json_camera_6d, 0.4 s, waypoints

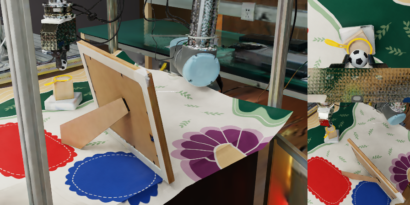R -287 -121 1289, 0 94 35, 23 -34 91, 33. Camera 477, 0 -94 -35
{"arm": {"position": [-0.287, -0.121, 1.289], "rotation": [-0.973, -0.083, 0.217, 0.232, -0.343, 0.910], "gripper": 0.033}}

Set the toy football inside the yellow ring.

{"arm": {"position": [-0.288, -0.112, 1.293], "rotation": [-0.973, -0.083, 0.217, 0.232, -0.341, 0.911], "gripper": 0.000}}
